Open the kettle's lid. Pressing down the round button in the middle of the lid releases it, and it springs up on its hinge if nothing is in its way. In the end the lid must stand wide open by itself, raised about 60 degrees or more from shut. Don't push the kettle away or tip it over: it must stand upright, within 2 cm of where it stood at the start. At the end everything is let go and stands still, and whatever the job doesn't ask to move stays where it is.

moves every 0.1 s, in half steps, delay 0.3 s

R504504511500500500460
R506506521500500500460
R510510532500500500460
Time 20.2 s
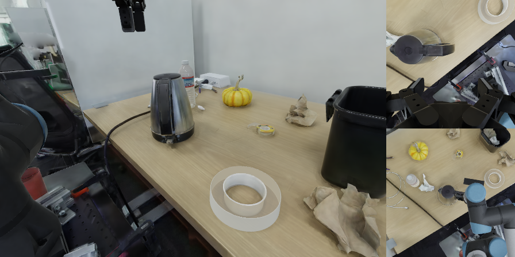C527 R472499358497600500502500400085

R513512541
R510512534500500500460
R511514537500500500460
R511516537500500500460
R513518541500500500460
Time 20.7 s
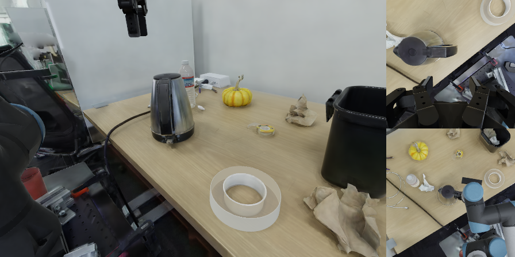C527 R473500362498600500502500400045

R512520543500500500463
R514520545500500500476
R514520545500500500490
R511518539500500500495
R511520539
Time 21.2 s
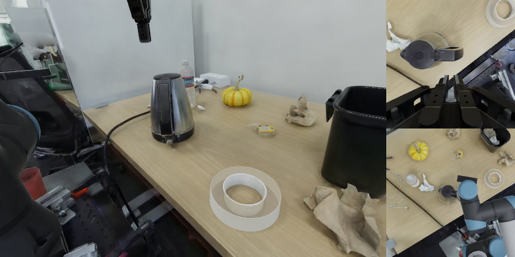C527 R474502367498600501502501400005

R511522539
R513524541
R513526541
R512528543
R512528543
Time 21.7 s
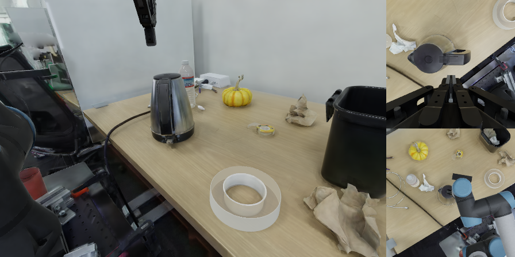C527 R476504373499600501502501400001

R511524537
R510528532
R509530530498500500499
R509532528
R507534528
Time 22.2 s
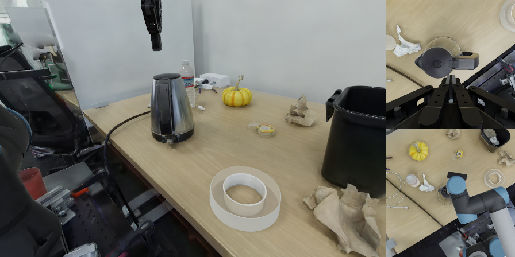C527 R478508379499600501502501400001

R506534523
R504534521
R505532519
R503530517
R503528515
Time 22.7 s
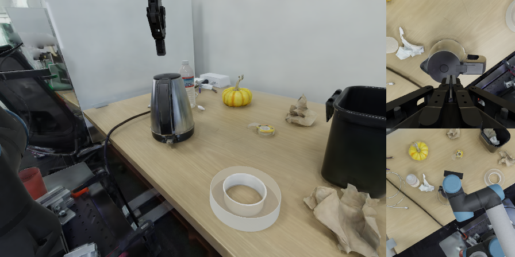C527 R480511383500600501502501400001

R502526513
R502526511
R501524508
R499524506
R499524504
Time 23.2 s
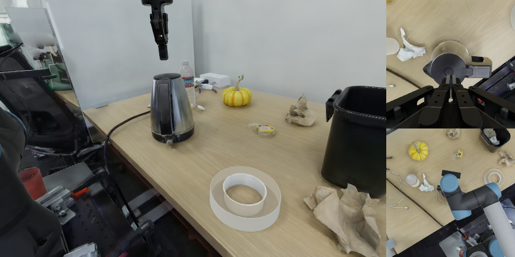C527 R480514386500600501502501400001

R500522502
R498522502
R498520502
R498520502
R498518500
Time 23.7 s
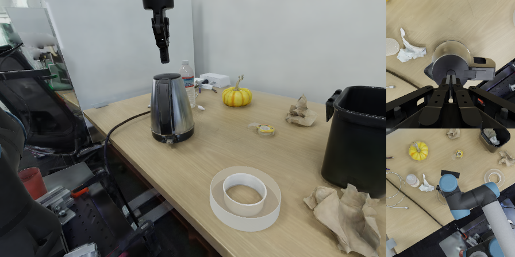C527 R481516386500600501502501400001

R498518500
R498518500
R498518500
R498518502
R498518502
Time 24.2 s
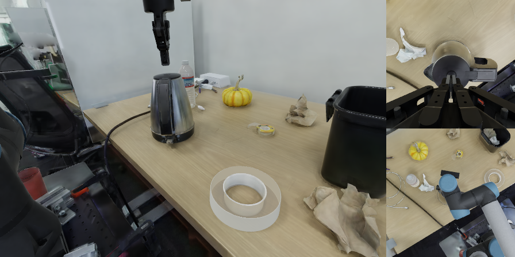C527 R481517387500600501502501400001

R498518502
R498518500
R498518500
R498516500
R498514500
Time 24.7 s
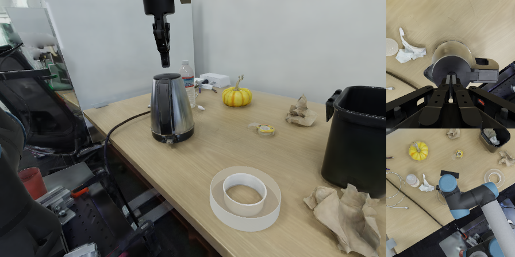C527 R481519387500600501502501400001

R498512500
R498510500
R498508500
R498506500
hold
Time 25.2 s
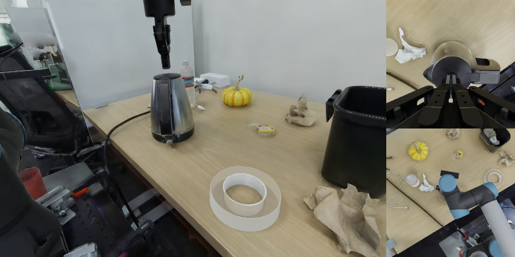C527 R481520387500600501502501400001

hold
hold
hold
hold
R500500498
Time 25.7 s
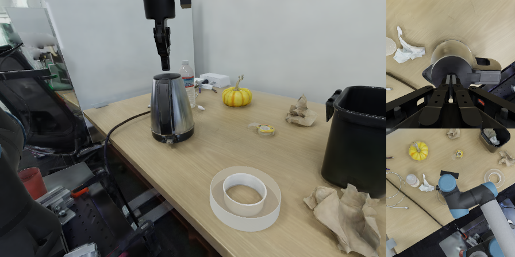C527 R480521387499600500502500400001

R500502498
R500504498
R500506498
R503506496
R503506496
R503506496
R502506498
R502506498
R502506498
R502506498
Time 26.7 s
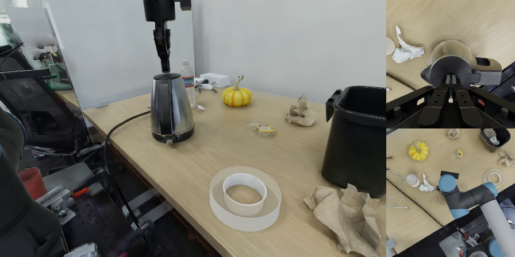C527 R480522387499600500502500400001

R502506498
R502508498
R502508498
R502508500
R500500500
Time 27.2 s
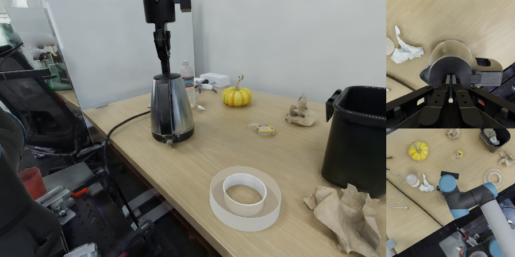C527 R480523387499600500502500400001

hold
R498498500
R498496500
R500494500
R500494500
R500494500
R502496500
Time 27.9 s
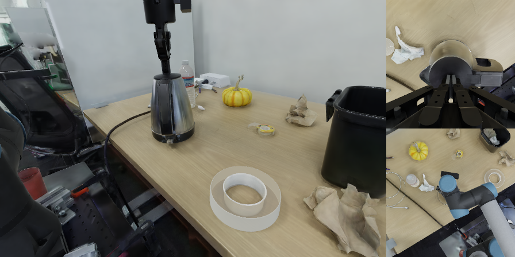C527 R480523387499600500502500400001

hold
R502466500
R502438500
R502400513
R502370525
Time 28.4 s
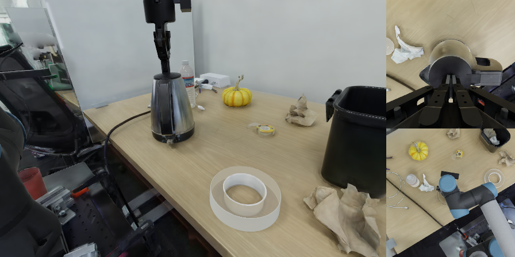C527 R480523387499600500502500400001

R501362537500500498540
R499366547500500498540
R500392543500500498540
R499416538500500500540
R499446526500500500540
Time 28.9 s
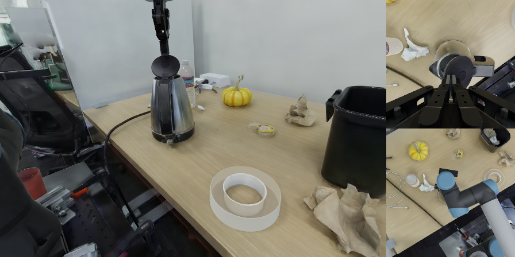C527 R481507390499600500502500400001

R499468516500500500540
R501484508500500500540
R501492504500500500540
R502498502500500500536
R500500502500500500523
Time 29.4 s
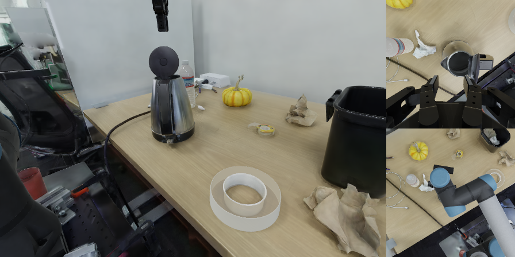C527 R481497394499600500502500400049

R500500502500500500509
hold
hold
hold
hold
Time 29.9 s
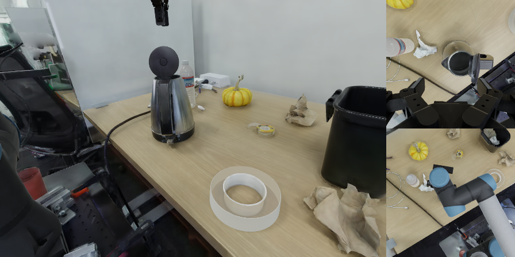C527 R481496394499600500502500400085

hold
hold
hold
hold
hold
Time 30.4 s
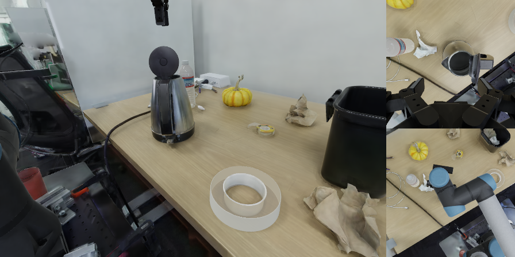C527 R481496394499600500502500400085

hold
hold
hold
hold
hold
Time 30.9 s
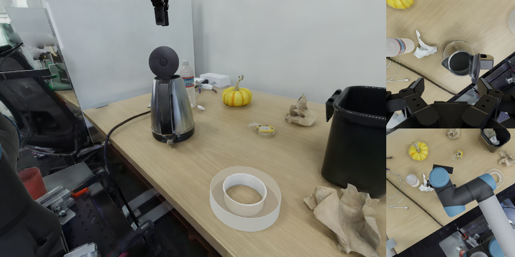C527 R481496394499600500502500400085

done
